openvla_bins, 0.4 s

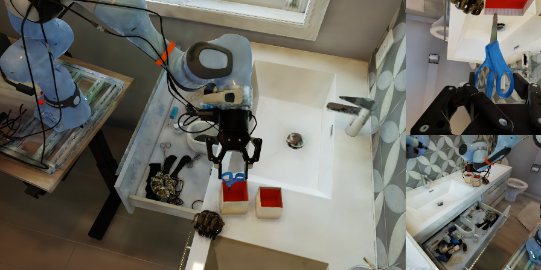R 74 102 806, -3 100 -4, 100 3 4, 60. Camera 930, 0 -57 -82

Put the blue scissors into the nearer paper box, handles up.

129 127 128 129 128 127 59
